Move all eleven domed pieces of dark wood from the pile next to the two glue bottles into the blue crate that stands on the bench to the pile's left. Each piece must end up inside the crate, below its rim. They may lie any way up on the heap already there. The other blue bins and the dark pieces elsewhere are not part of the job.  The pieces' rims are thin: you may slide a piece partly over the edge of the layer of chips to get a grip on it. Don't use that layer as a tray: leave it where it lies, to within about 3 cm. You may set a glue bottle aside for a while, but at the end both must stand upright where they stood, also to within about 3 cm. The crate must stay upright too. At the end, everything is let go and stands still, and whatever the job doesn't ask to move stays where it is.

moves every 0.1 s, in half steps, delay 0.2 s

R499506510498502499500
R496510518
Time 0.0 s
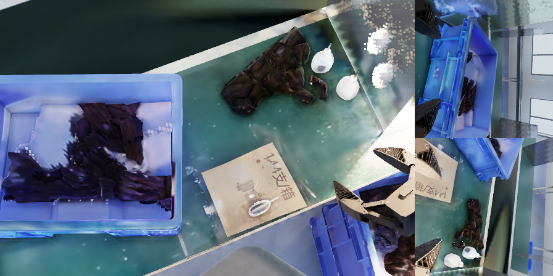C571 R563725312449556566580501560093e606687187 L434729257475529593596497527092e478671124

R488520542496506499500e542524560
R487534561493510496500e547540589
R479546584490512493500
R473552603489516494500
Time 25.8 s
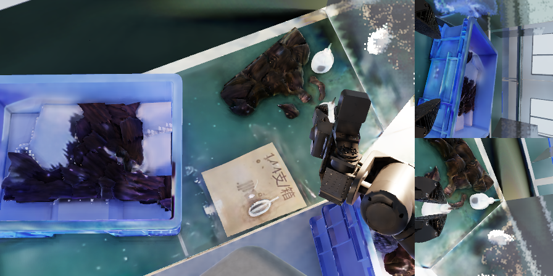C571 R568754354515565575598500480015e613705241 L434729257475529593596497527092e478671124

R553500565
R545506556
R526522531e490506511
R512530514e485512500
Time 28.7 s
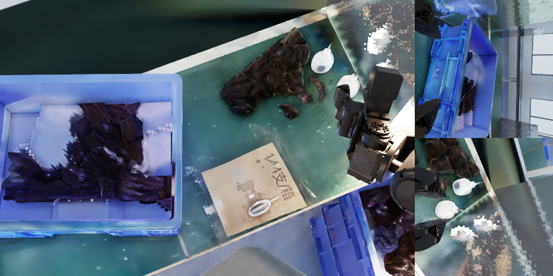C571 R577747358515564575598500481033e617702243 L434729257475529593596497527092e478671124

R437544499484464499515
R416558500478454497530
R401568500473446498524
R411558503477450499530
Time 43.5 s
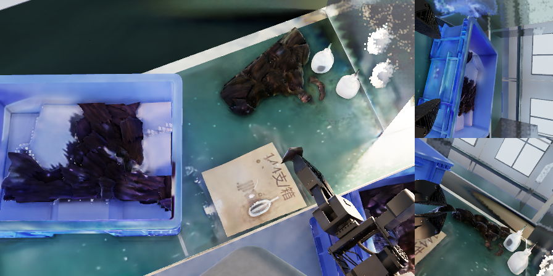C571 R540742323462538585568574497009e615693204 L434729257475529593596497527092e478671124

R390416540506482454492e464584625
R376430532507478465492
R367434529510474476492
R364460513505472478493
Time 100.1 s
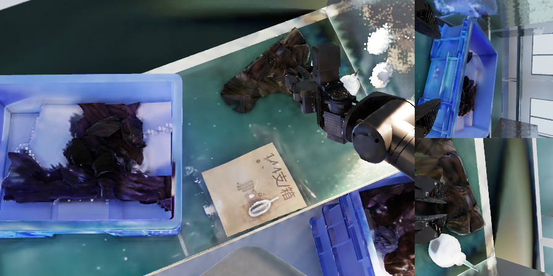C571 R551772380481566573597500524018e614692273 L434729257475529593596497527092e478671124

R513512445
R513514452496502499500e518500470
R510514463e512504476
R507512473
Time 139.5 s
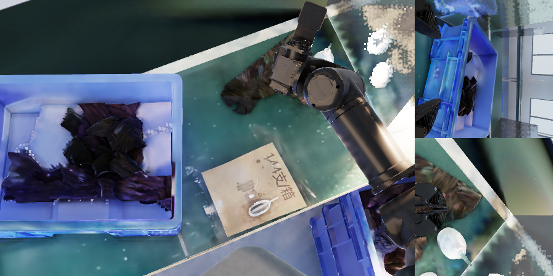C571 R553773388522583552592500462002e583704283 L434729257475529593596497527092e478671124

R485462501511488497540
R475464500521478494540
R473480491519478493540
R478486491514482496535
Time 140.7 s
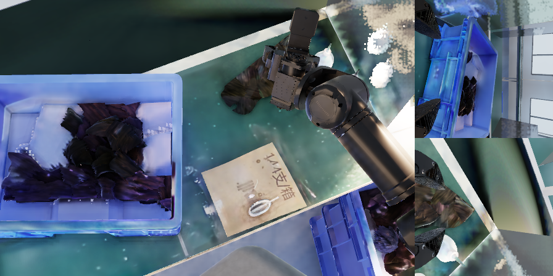C571 R548763388516574565597500476063e589705279 L434729257475529593596497527092e478671124

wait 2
R500502500500496500460
R499502502502492501460
R501504503504482501460
R499508502504474499477
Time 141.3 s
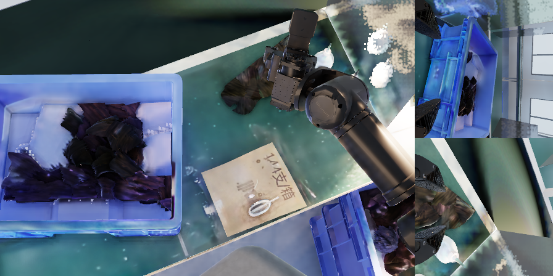C571 R547764388513574567598501480032e592704279 L434729257475529593596497527092e478671124

R504514501507466498489
R499516502509458499500
R504520499509456497500
R504520499509454499500
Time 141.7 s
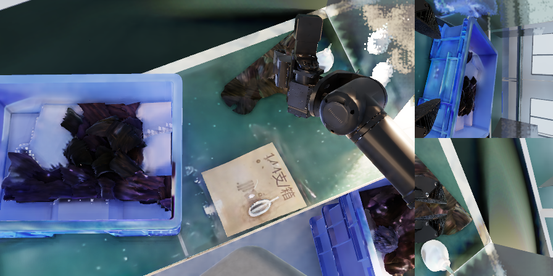C571 R546765389497570571600502503016e599701278 L434729257475529593596497527092e478671124

R504532501504470499500
R511542504501490496500
R498536499
R496522501
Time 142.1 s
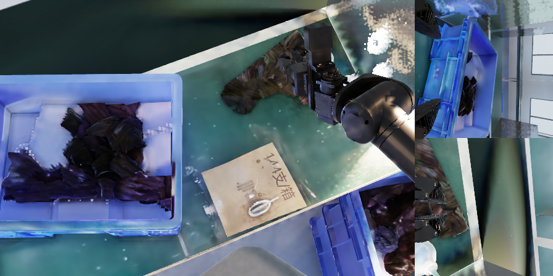C571 R547772390482567572597500524015e605698277 L434729257475529593596497527092e478671124

R501508498499502502500
R504504493499506502500
R511502480500514500500e499518477
R516504471498520499500
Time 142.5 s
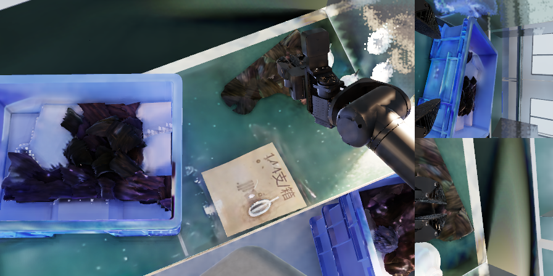C571 R547773390484566573598500522015e603700276 L434729257475529593596497527092e478671124

R517504459497522501500
R522504450499524502500
R518506445499522502500
R515508442497518501500
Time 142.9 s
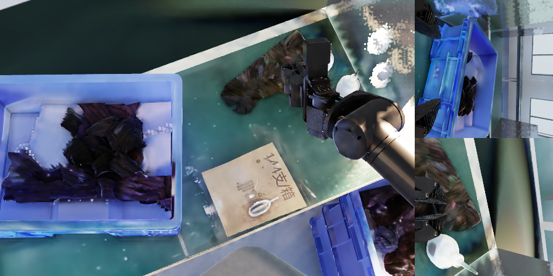C571 R551773383496566575600499505015e604703270 L434729257475529593596497527092e478671124

R513508441497514501500
R511510440497512501500
R507512446496506501500e507512458
R502510454e507508465
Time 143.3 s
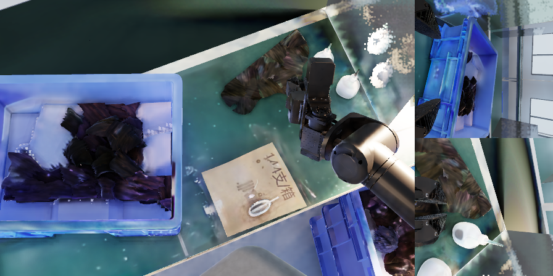C571 R554772372505566575600500493015e606706261 L434729257475529593596497527092e478671124

R505506470
R504506480
R504494493
R503484503
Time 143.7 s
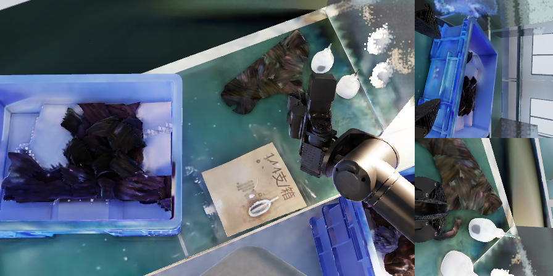C571 R554773366505567574600500493015e608706257 L434729257475529593596497527092e478671124

R502470507
R500464506
R494478487484506503540
R487496469465510505540
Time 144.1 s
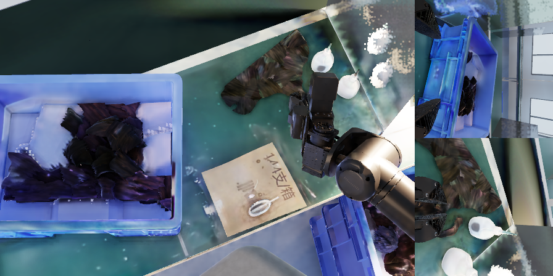C571 R555769366506567574600500493015e608706258 L434729257475529593596497527092e478671124

R482492477469508505540
R488488492478506503528
R493496496489504503517
R498496506497502501508
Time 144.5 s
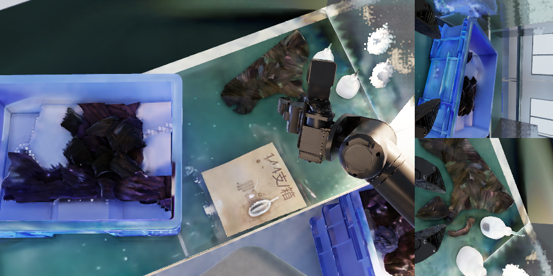C571 R552770359508582556599499487062e606706262 L434729257475529593596497527092e478671124

hold
hold
hold
hold
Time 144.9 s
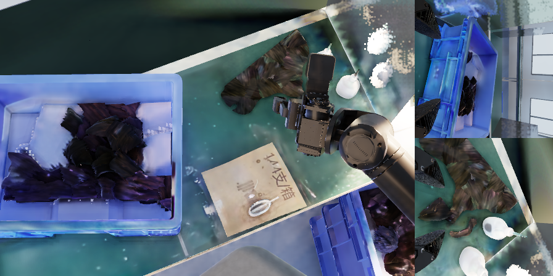C571 R552769360508583556599499486069e605706264 L434729257475529593596497527092e478671124

R500506500499502502489
R500512500499506502489
R501524498500508500491
R501536498500508500500
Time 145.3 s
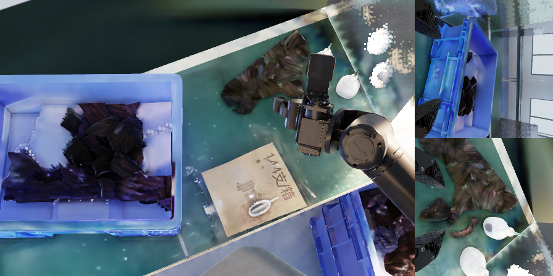C571 R552771360509583555599500484061e603707263 L434729257475529593596497527092e478671124

R497534495
R499524496
R501510498500500500471
R500504500500500500471
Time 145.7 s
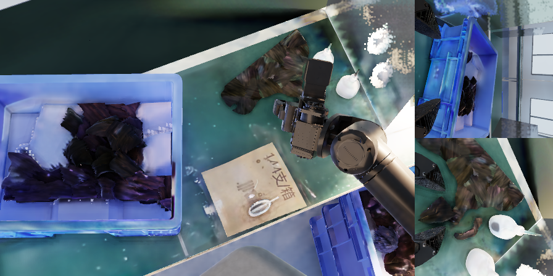C571 R552776360511583555598500481056e602708262 L434729257475529593596497527092e478671124

R498502499500500500478
R501504498500500500489
R501506496500500500490
R501506496500500500490
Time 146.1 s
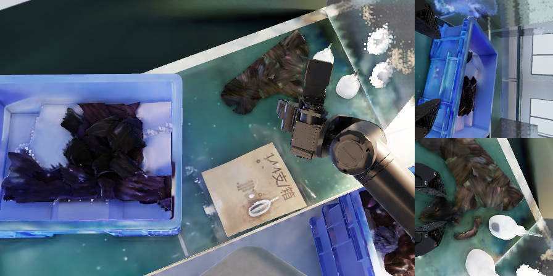C571 R552775360510583555598501481041e602708262 L434729257475529593596497527092e478671124

R501506496
R501506496
R501506496
R501506496
R501506496
R501506496
R501506496
R501506496
R501506496
R501506496
R501506496
R501506496
R501506496
R501502496
R501498496
R499480496
R499462496
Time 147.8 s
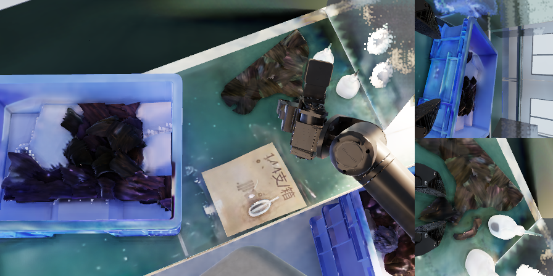C571 R552775360510582556598501480040e602708262 L434729257475529593596497527092e478671124

R480442496503492499493
R462428494506484500500
R426416482510472503500
R500500500500500500500
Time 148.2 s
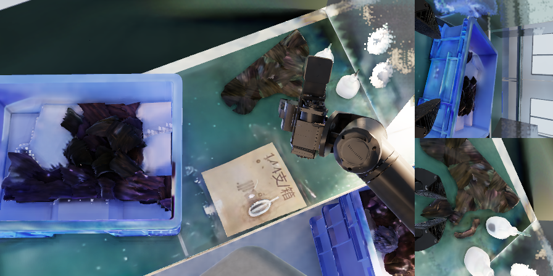C571 R546764357506582557599500489031e603707263 L434729257475529593596497527092e478671124

R500500500500500500500
R498496493
R484478499504494501500
hold
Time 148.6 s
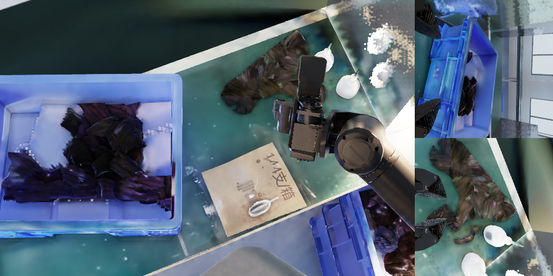C571 R544762357504582558600501491031e604706263 L434729257475529593596497527092e478671124

hold
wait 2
R500500500500500500525
R500500500500500500525
R500500500500500500519
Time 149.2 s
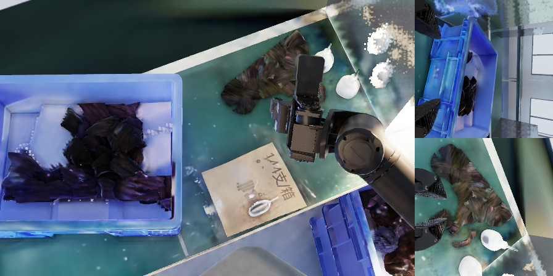C571 R545761357504581558600501492036e604706264 L434729257475529593596497527092e478671124

R500500500500500500507
hold
hold
hold
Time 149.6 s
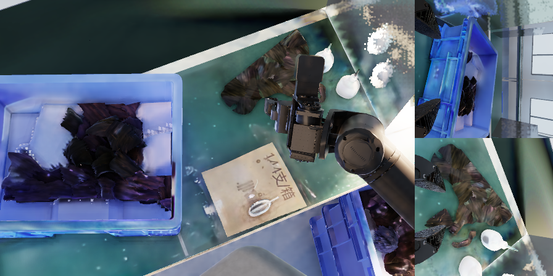C571 R545761357504581558600501492055e604706264 L434729257475529593596497527092e478671124

hold
R500500500500500500519
R500500500500500500519
R500500500500500500515
R500500500500500500506
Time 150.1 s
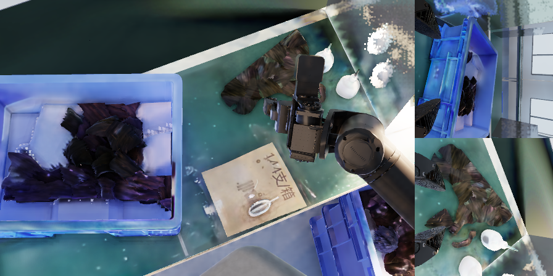C571 R545761357504581558600501492070e604706264 L434729257475529593596497527092e478671124

hold
hold
hold
hold
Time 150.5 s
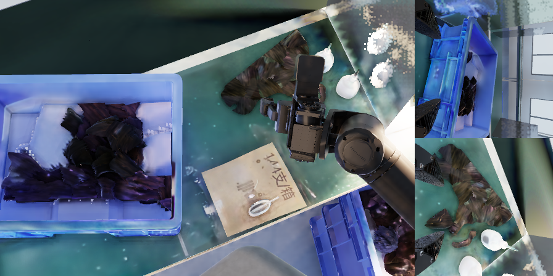C571 R545761357504581558600501492074e604706264 L434729257475529593596497527092e478671124

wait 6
R504504501500504500484
R505510504500508500484
R511522506497516501487
R517532506496522501495
R522540509496532501500
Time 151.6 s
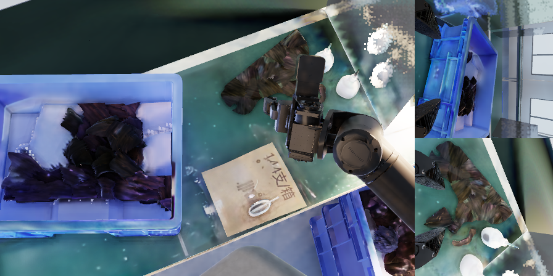C571 R547764358509582557599501483059e601708263 L434729257475529593596497527092e478671124

R524546512496538501500
R513546506497522501500
R505540504
R502528501
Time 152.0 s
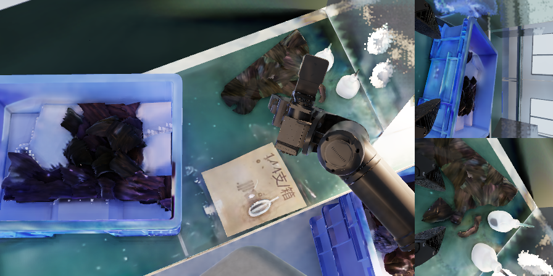C571 R551772359519583553594500465059e595711262 L434729257475529593596497527092e478671124

R501522498e488508492
R498510499500500500472e487508494
R500504500500502500472
R501500503500500500478
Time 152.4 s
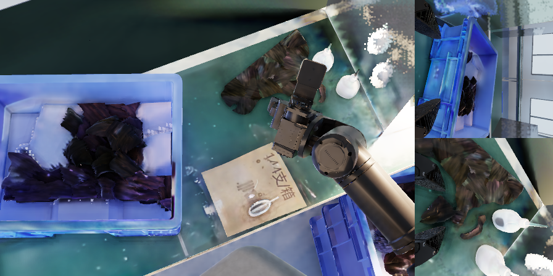C571 R551776359519583553594500466053e594713261 L434729257475529593596497527092e478671124

R498502499499500502487
R499504497499500502488
R499504497497500501488
R499506497498500499489
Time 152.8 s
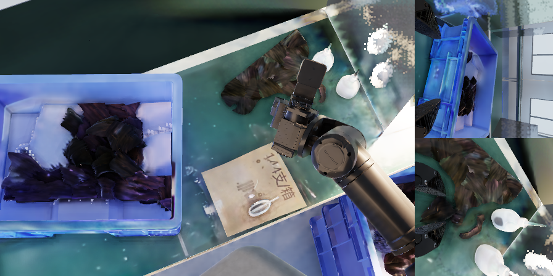C571 R551775360520582553594500465042e593713261 L434729257475529593596497527092e478671124

R499504497
R499506497
R499506497
R499506496
R499506496
R499506496
R499506496
R499506496
R499506496
R499506496
R499506496
R499506496
R499506496
R499502496
R499498496
R499480497
R497462497
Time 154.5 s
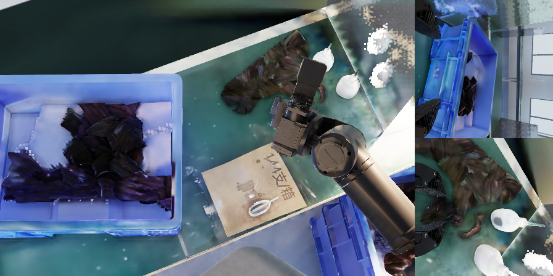C571 R551775360520582553594500465041e593713261 L434729257475529593596497527092e478671124

R482442496504492501492
R467428498506484502500
R433418485508468502500
R409410477512458502500e505496504
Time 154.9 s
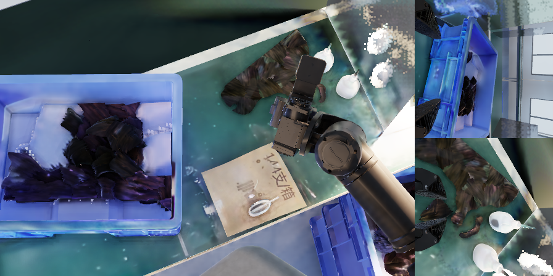C571 R547766357517583554596500471031e594712262 L434729257475529593596497527092e478671124

R500500500500500500500
R500500500500500500500
R496490494501492496500
R477476499504492501500
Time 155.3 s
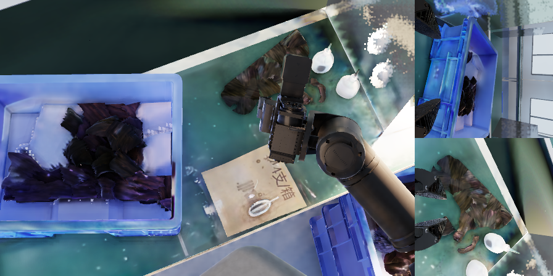C571 R542761355511582556598499482031e595712262 L434729257475529593596497527092e478671124

R501494504
R501496503
R501496503
R501496503
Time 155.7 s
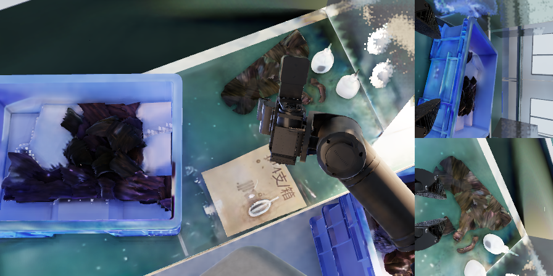C571 R538758355508581558599500486031e595711262 L434729257475529593596497527092e478671124

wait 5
R501502503500496500478
R503506503500492500478
R510514507499482502484
R515524511497474501494
R530534518497466497500
